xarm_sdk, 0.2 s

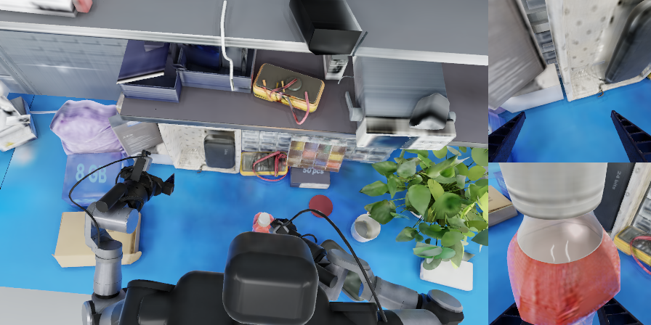R 289 -18 151, 52 74 -43, 82 -58 -1, 61. L 437 324 192, 79 -19 -59, -27 -96 -4, 103. Camera -11 15 1320, 40 3 -91, 8 -100 1
right.set_servo_cartesian([289.0, -17.9, 151.4, -179.3, -64.7, 54.1])
right.set_gripper_position(498)
left.set_servo_cartesian([437.2, 324.4, 192.2, -175.9, -53.9, -18.8])
left.set_gripper_position(850)

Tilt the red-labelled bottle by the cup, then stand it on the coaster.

right.set_servo_cartesian([293.9, -31.4, 156.7, -180.0, -65.0, 53.2])
right.set_gripper_position(171)
